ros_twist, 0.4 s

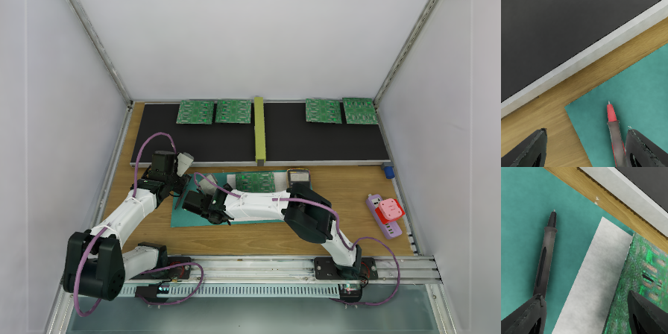R 239 105 78, 69 0 -73, 43 -80 41, 53. L 306 265 100, 64 -4 -76, -41 -86 -30, 49. Camera -164 7 950, 51 0 -86, 0 -100 0

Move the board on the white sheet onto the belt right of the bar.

right_twist: {linear: {x: -0.018, y: -0.040, z: 0.020}, angular: {x: -0.33, y: -0.25, z: 0.26}}
right_gripper: {position: 0.061}
left_twist: {linear: {x: 0.105, y: -0.021, z: 0.048}, angular: {x: 0.35, y: -0.28, z: -0.23}}
left_gripper: {position: 0.057}
